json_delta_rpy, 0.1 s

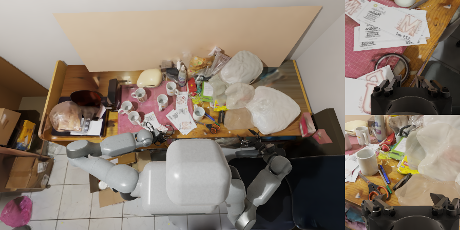R 300 -448 176, 74 32 -59, 41 -91 2, 89. L 320 73 57, 27 -44 -86, -84 -54 1, 32. Camera 14 16 1320, 35 1 -94, -2 -100 -2

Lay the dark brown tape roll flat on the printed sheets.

{"left": {"position": {"x": 0.1, "y": -2.5, "z": -3.2}, "rotation": {"roll": 0.1, "pitch": 0.3, "yaw": -0.2}}}
